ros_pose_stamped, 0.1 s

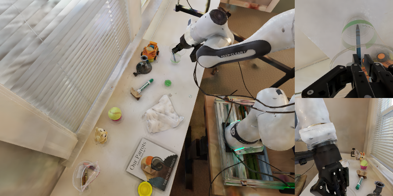R 378 -401 89, 33 -32 -89, 70 71 0, 16. Camera 486 267 799, 3 -45 -89, -100 -8 1
pose: {position: {x: 0.3778, y: -0.4015, z: 0.0893}, orientation: {x: 0.369, y: 0.899, z: -0.088, w: 0.219}}
gripper: {position: 0.0158}

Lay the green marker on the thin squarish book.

pose: {position: {x: 0.3770, y: -0.4017, z: 0.0951}, orientation: {x: 0.369, y: 0.899, z: -0.088, w: 0.219}}
gripper: {position: 0.0217}
